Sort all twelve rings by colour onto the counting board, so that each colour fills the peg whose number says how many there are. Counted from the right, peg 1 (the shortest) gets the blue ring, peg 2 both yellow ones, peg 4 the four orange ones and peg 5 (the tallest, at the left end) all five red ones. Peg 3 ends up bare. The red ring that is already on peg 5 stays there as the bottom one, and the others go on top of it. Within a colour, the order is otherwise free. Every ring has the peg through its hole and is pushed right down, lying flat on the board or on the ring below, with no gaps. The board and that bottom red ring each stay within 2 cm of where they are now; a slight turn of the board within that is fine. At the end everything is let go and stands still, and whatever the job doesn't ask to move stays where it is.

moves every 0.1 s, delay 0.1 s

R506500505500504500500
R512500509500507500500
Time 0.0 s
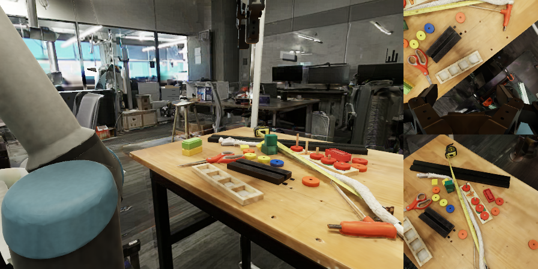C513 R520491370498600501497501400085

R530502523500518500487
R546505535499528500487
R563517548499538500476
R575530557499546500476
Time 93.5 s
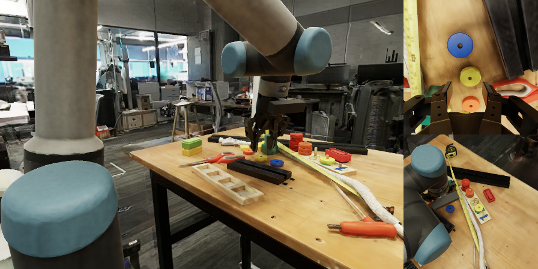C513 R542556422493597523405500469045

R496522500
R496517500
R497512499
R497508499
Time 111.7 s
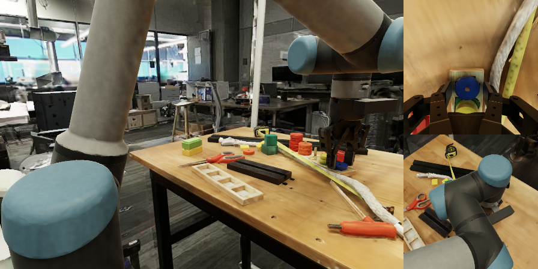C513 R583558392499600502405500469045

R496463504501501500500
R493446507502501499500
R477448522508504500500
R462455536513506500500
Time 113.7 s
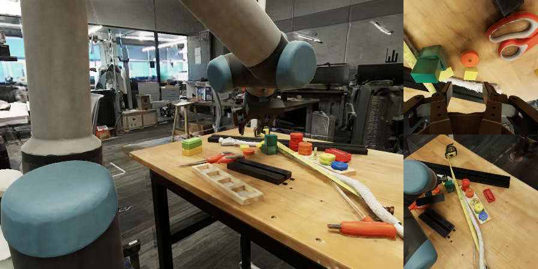C513 R536547436498583556400500496045

R499507501
R499504501
R499502501
hold
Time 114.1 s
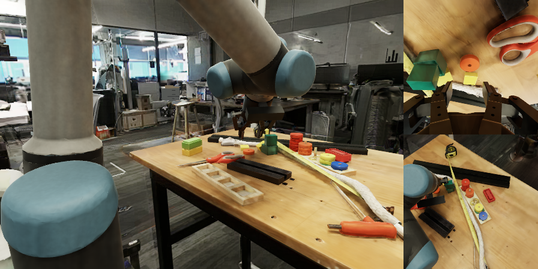C513 R536549436498583556400500496045

hold
hold
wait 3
R499509499500500500465
R499518498500500500465
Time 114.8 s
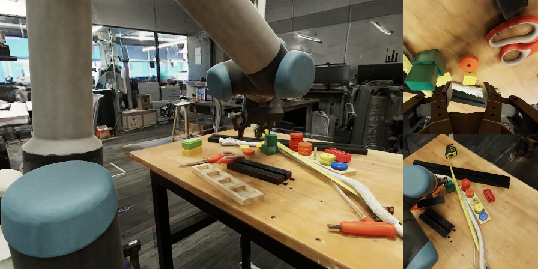C513 R536550437498583556400500495045

R499523498500500500465
R499525498
R500521499500500500474
R500517499500500500488
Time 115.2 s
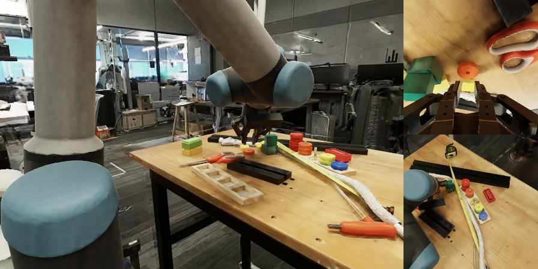C513 R535555436498583556400500495010

R501513499
R501510499
R501507499
R501505499
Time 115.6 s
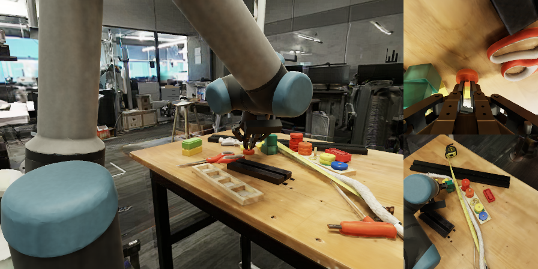C513 R535558436497583556400500495010

R503503496
R505503493
R509502485
R512503478
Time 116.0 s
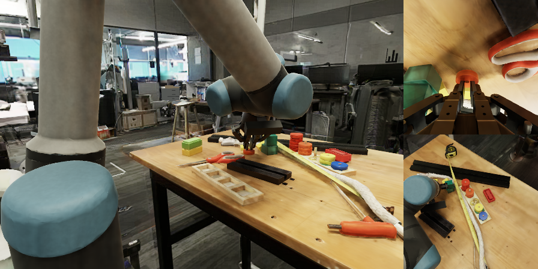C513 R536558436498582557400501495010

R515503472
R517503468
R518503466
R518503465
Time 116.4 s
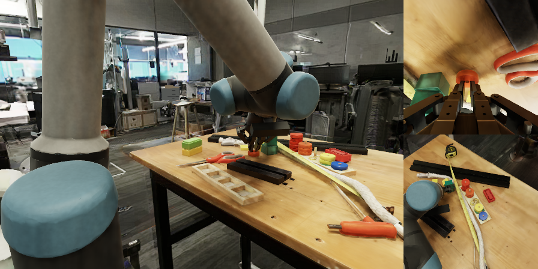C513 R539558430498582557400501495010

R518503465
R518503464
R518503464
R517503464
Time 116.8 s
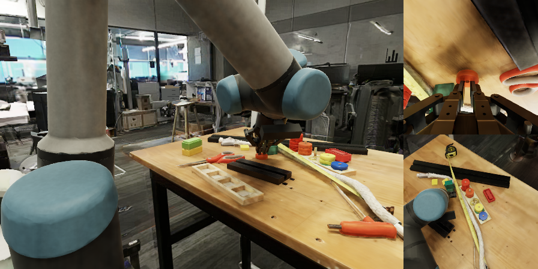C513 R544558423498582557400501495010

R515503469
R512503474
R508503481
R505502487
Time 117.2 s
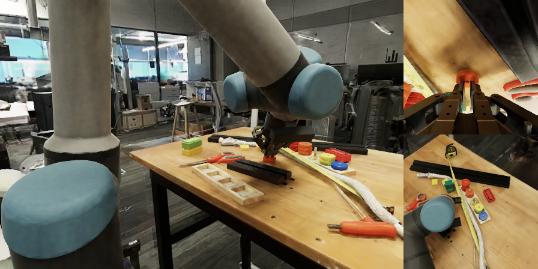C513 R547558416498582557400501495010

R502496491
R501490493
R500487495496499500535
R501484497494498499535
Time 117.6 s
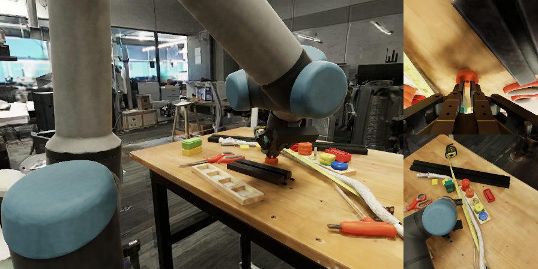C513 R547557415497583556400500495010

R502487498487494497535
R502491500481491495535
R502496501475487494526
R502498501471485493512
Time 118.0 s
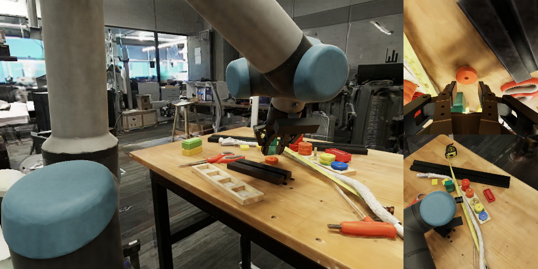C513 R547555414496589546401501490045

R501500501470483493500
R501501501471483494500
R501500501476486496500
R502499501481488497500
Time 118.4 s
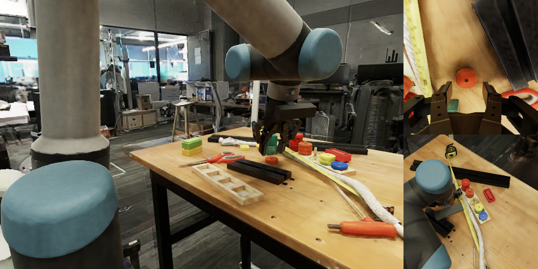C513 R547556415496597523403502476045

R502499501488492498500
R502498501492495499500
R502498501496497499500
R502498501
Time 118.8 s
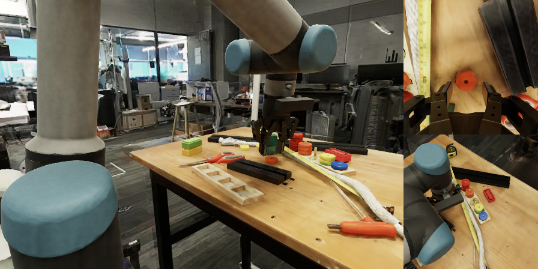C513 R547556415496599513405500470045

R502498500
R502498500
R502498500
hold
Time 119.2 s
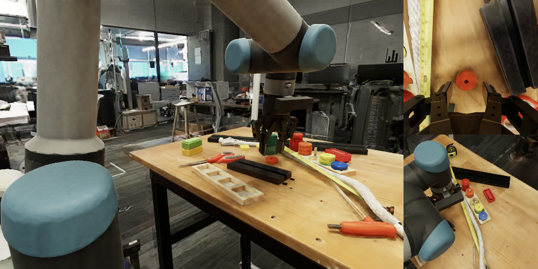C513 R547556415496599512405500469045

hold
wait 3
R500508500
R501516500
R501520500
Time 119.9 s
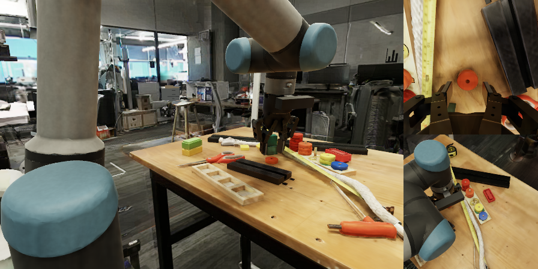C513 R548556415497599512405500469045

R500522500
R499517499
R499512499
R498508499
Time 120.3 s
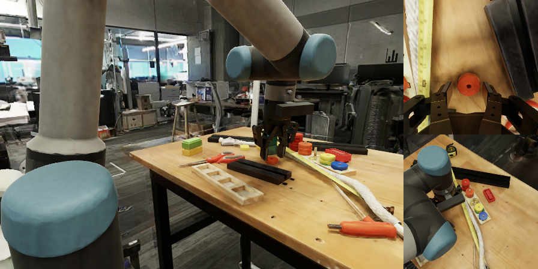C513 R548560415497599512405501469045

R499505499
R498503499
R499503499
R499502499
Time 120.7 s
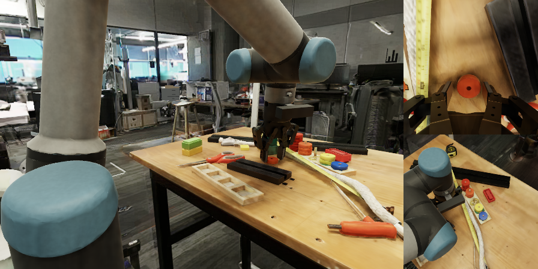C513 R548561415497599512405501469045

R499502499
hold
hold
hold
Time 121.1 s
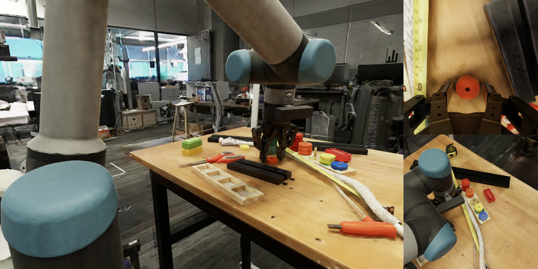C513 R547562415496599512405500469045

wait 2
R500498500
R500498500
R500498500500500500477
R500497500500500500477
R501497501500500500477
R501497501
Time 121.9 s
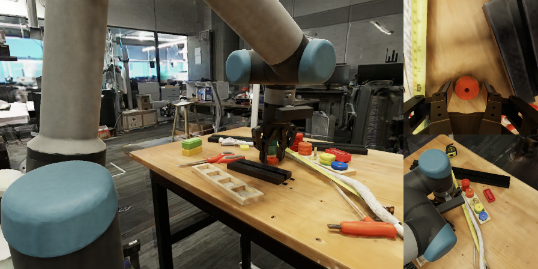C513 R547562415496599511405500469036

R501488501500500500485
R501477501500500500488
R504457502500500499488
R506440502501500499488
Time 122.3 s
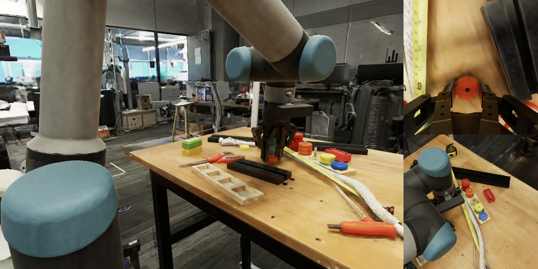C513 R547559415496599511405499469033

R522438506
R537441510
R558457515
R575472519
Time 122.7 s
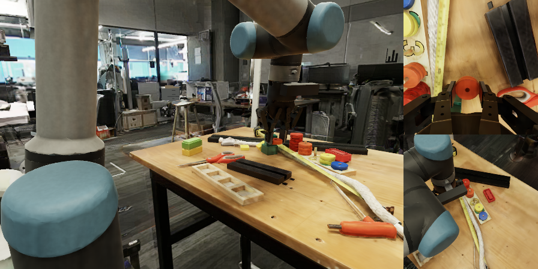C513 R553544416496599512405500469033

R573485519
R566493517
R547498512
R530501508
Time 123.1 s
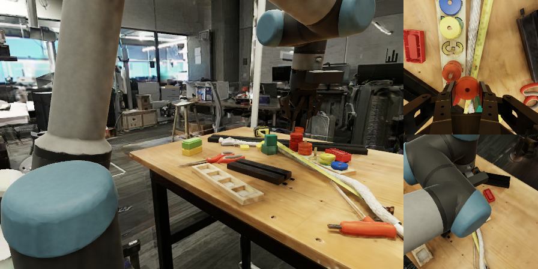C513 R570541420496599512405500469033

R517507505
R509513503
R505512501
R503509501
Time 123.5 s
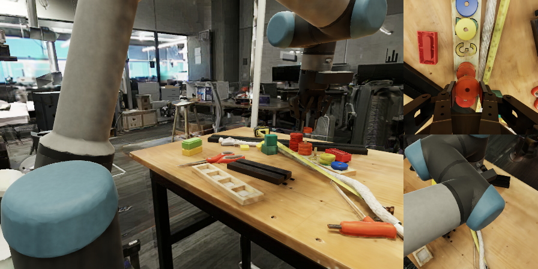C513 R573542422497599512405500469033

R502507500
R501505500
R500504500
R500503500
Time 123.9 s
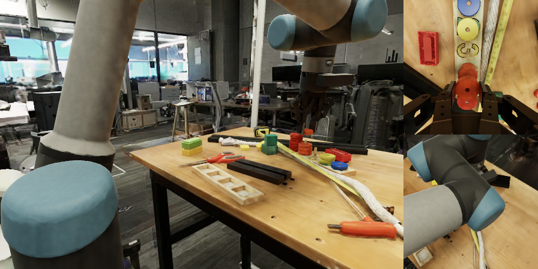C513 R574543422497599512405501469033

R500503500
R500502500
hold
hold
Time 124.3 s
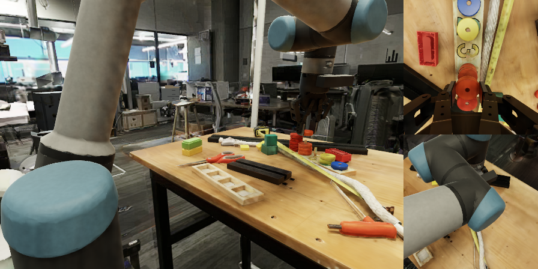C513 R574544422497599512405500469033

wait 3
R499504498
R499509496
R499512497
R499513499
R499512500
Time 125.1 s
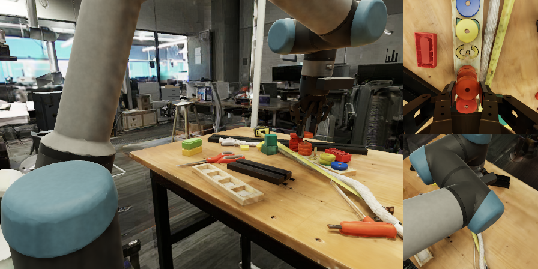C513 R574546421496599512405500469033

R499510501
R500508501
R500507501
R500506501
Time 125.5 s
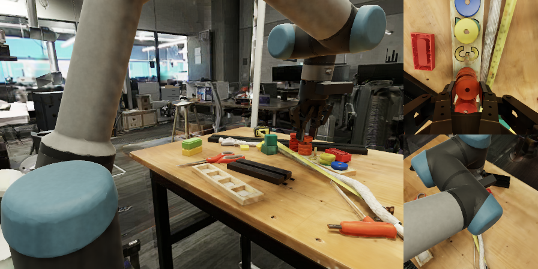C513 R574548421497599512405500469033

R500506501
R500505501
R500504501
R499504500
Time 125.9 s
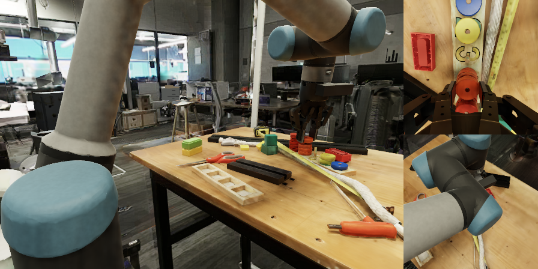C513 R574549421497599513405501469033

R499504500
R499504500
R498504500
R498504500
R499503500
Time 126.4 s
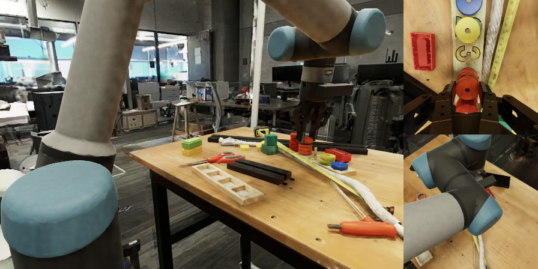C513 R574549421497599512405501469033

hold
hold
hold
hold
